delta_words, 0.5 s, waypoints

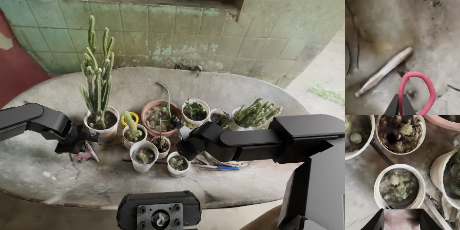R 87 562 320, -25 93 26, 68 -2 73, 34. L -282 615 330, 20 98 5, -3 6 -100, 4. Camera 720, 6 76 65, 100 -8 0

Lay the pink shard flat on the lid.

R right 121 down 57 away 71 cw 35 tipright 1 close 11 L right 74 down 57 away 8 cw 2 close 4
